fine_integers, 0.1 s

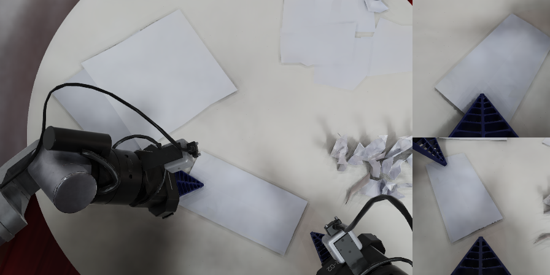R 286 -171 59, 46 60 -65, 79 -61 0, 0. L 335 38 15, 24 -72 -65, -89 -43 15, 0. Camera 140 -20 1096, 25 6 -97, 22 -97 0
28612,-17085,5928,-23037,-11287,-10539,0,33504,3766,1489,21076,-12228,8404,0

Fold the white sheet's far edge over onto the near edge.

28769,-16849,6213,-22918,-11275,-10661,0,33729,3545,1194,21025,-12137,8459,0
